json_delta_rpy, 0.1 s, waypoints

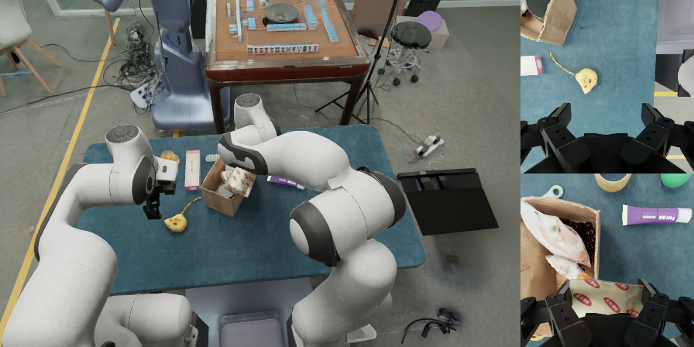R 524 -39 223, 3 0 -100, -39 -92 -1, 72. L 329 246 310, 0 1 -100, -100 1 0, 85. Camera -129 -33 1147, 55 -4 -83, -5 -100 1

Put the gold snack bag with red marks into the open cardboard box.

{"right": {"position": {"x": 24.9, "y": 35.4, "z": -2.1}, "rotation": {"roll": 0.5, "pitch": 1.5, "yaw": -2.0}, "grip": 0.38}}
